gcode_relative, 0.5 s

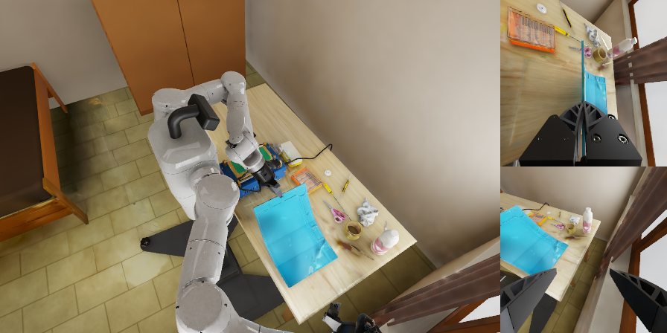R 211 -621 254, 63 32 -71, 45 -89 0, 89. L 264 -156 177, 36 -52 -77, 2 -82 57, 3. Camera -88 -580 1108, 27 52 -81, 89 -46 0

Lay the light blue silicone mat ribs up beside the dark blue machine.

T2 G91 G1 X-1.3 Y26.2 Z-72.1 A5.1 B0.0 C0.2 S0.0
